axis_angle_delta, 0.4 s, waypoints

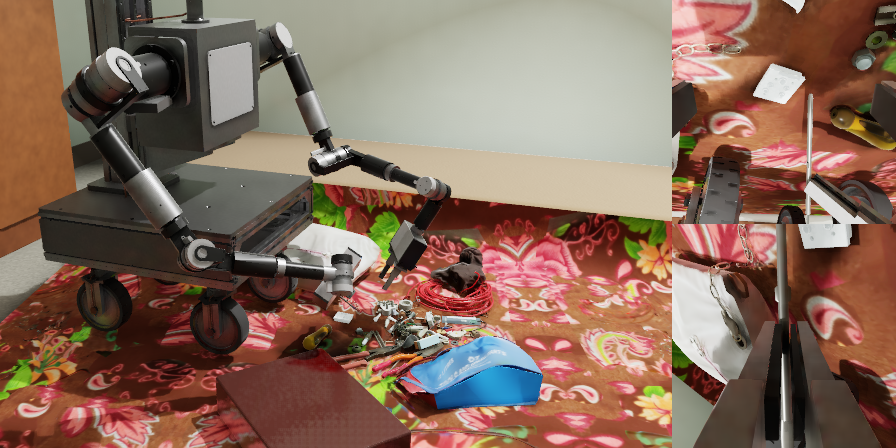R 324 89 112, -32 70 -63, -36 -71 -61, 3. L 439 181 121, -46 -21 -86, 41 -91 0, 67. Camera 944 -1618 967, -32 88 -34, 94 34 0

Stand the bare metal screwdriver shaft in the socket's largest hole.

right position: 0.4 2.8 0.7; rotation: -0.05 0.81 -0.58 31.9; gripper: 0.0
left position: 0.0 0.0 0.0; rotation: -0.32 0.06 -0.94 0.1; gripper: 6.7
